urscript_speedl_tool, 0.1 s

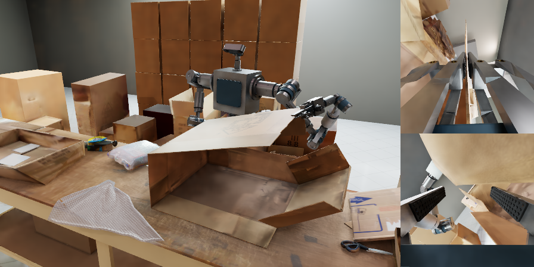R 353 616 1656, 63 -8 -77, -46 77 -45, 92. L 454 417 1388, -78 10 -61, -22 -97 13, 4. Camera 862, 0 34 94, 100 0 0

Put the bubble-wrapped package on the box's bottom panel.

speedl(in_tool([0.006, 0.008, -0.053, -0.06, -0.01, -0.06]), a=5) # right
rq_move(4) # right
speedl(in_tool([0.001, 0.064, 0.000, 0.04, 0.00, 0.09]), a=5) # left
rq_move(255) # left
